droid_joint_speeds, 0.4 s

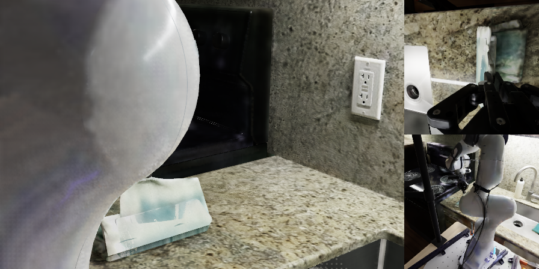R joints 28 23 25 -115 -18 119 67, 335 401 117, -11 -29 -95, 2 96 -29, 9. Camera -74 -308 409, 57 77 -28, 80 -60 0

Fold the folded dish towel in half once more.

[0.27, 0.37, -0.12, 0.39, -0.16, -0.15, 0.24, 1.00]
